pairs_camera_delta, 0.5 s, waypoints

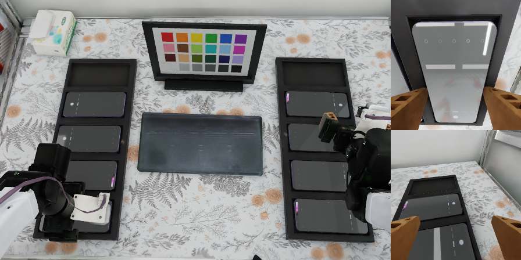R 374 -21 841, 20 -65 73, 98 19 -10, 98. L -280 197 831, 2 41 91, -1 91 -41, 75. Camera 863, -2 -42 -91

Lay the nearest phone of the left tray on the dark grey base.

R: position x=+0 y=+0 z=+0 | L: position x=+0 y=-20 z=-23 rotation rx=+5.4 ry=+0.2 rz=-0.3 grip=-12
